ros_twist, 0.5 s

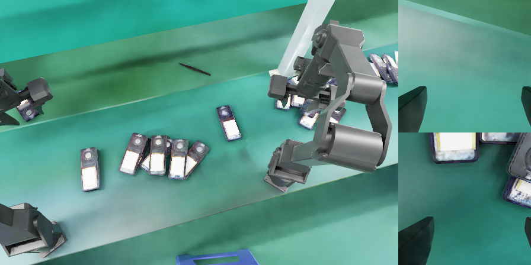R 163 -405 85, -1 1 -100, -48 -88 0, 62. L 314 313 99, 1 0 -100, 26 -97 1, 63. Camera -119 -52 706, 40 -10 -91, -25 -97 0

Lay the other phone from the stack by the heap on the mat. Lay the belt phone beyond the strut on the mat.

right_twist: {linear: {x: -0.043, y: -0.215, z: 0.006}, angular: {x: 0.01, y: 0.00, z: -0.49}}
right_gripper: {position: 0.070}
left_twist: {linear: {x: 0.211, y: 0.133, z: 0.005}, angular: {x: 0.01, y: -0.01, z: 0.28}}
left_gripper: {position: 0.068}
